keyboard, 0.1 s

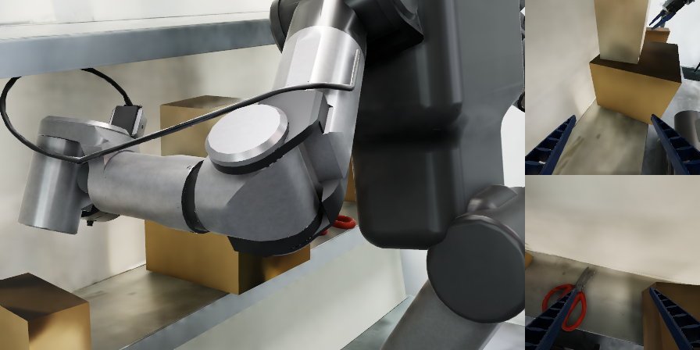R 163 316 1640, -66 71 25, 37 1 93, 101. L -166 310 1129, 19 34 92, 98 0 -20, 101. Camera 466, 0 23 97, 100 0 0

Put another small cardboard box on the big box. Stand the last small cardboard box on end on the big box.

R> d10 f1 w3 k1 l2 L> a8 f2 s22 k3 q4
